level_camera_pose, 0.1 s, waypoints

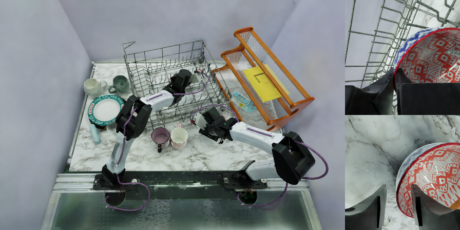R 219 900 408, -12 89 44, 44 -35 83, 36. L 31 804 706, 12 33 94, 48 81 -35, 6. Camera 948, 1 87 49, 100 -1 0
R555725352488589544544465583036 L508701426512533594548581465006

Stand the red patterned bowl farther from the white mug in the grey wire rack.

R555725352488589543544466583036 L508701426512532594548581466000
